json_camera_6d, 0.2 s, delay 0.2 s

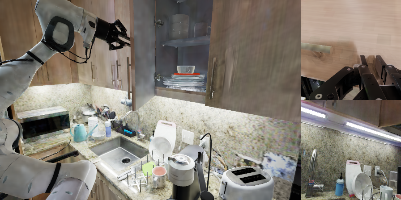R -95 -267 711, 79 15 60, 21 -98 -3, 21. Camera 800, 0 -98 -22
{"arm": {"position": [-0.095, -0.267, 0.711], "rotation": [-0.580, -0.146, 0.801, 0.211, -0.977, -0.026], "gripper": 0.021}}

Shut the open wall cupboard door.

{"arm": {"position": [-0.027, -0.266, 0.699], "rotation": [-0.624, -0.164, 0.764, 0.200, -0.979, -0.047], "gripper": 0.022}}
